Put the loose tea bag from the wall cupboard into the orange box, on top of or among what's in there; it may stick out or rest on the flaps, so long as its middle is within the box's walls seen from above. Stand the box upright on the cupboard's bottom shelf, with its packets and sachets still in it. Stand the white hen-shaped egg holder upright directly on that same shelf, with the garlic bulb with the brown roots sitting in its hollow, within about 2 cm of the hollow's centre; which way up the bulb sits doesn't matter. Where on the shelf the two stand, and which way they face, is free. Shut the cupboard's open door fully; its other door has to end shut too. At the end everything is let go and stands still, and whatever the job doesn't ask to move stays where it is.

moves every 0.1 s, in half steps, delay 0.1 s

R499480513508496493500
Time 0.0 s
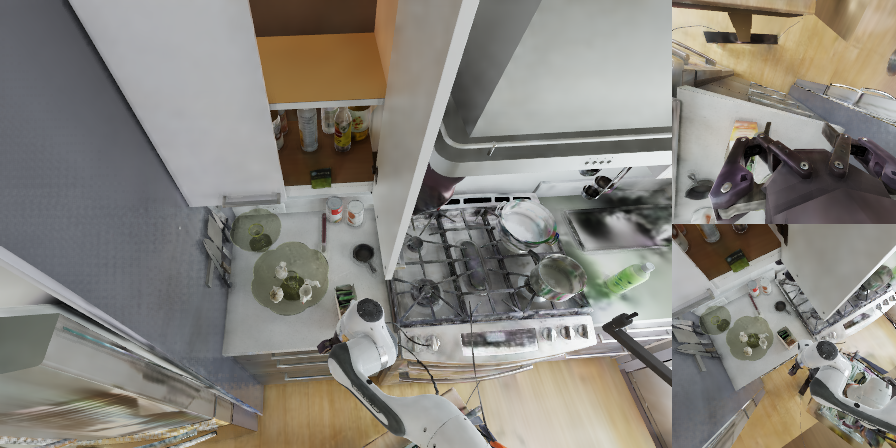C557 R498810325475597498411476461086e575720226

R499458526516492485500
R498430544527486477494
R494406556534484472494
R496396562536484467493
R498392563538484464500
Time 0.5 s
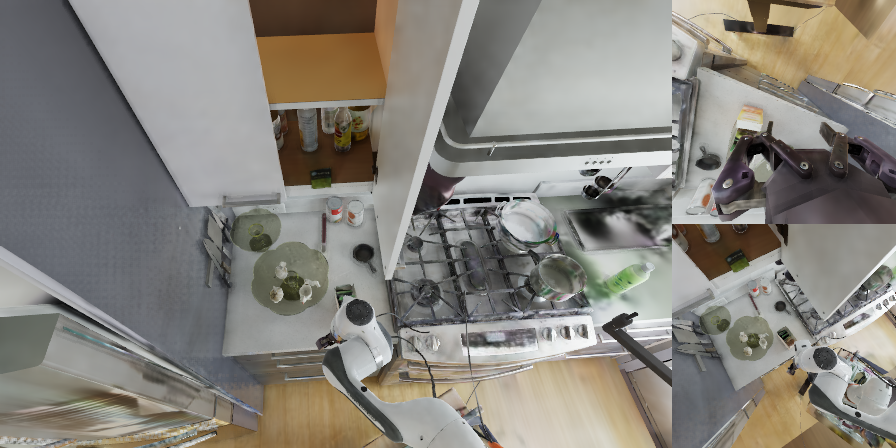C557 R497802331484598510413491452079e574720225

R499394565538484464495
R497396565538484464500
R498398567536484465494
R496400568536484465500
R497400570536484465494
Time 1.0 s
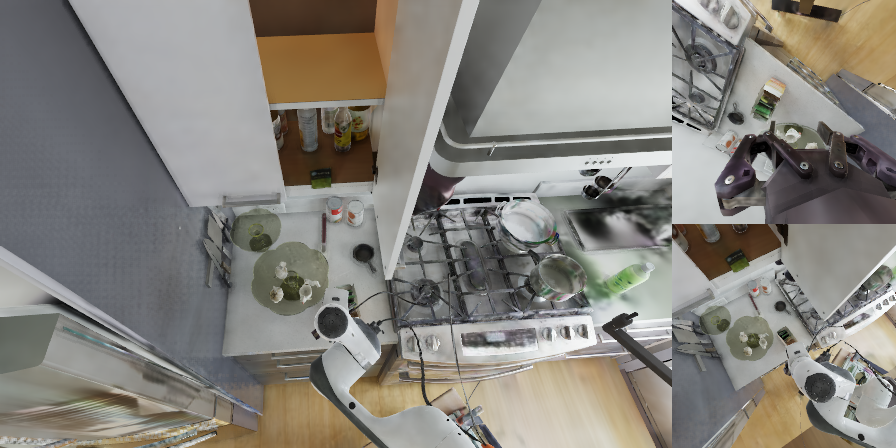C557 R497782342503593536422525442070e570720225

R495400571538484464500
R495400571538484464495
R492398569538484464500
R491398570538482464495
R489398571538482466500
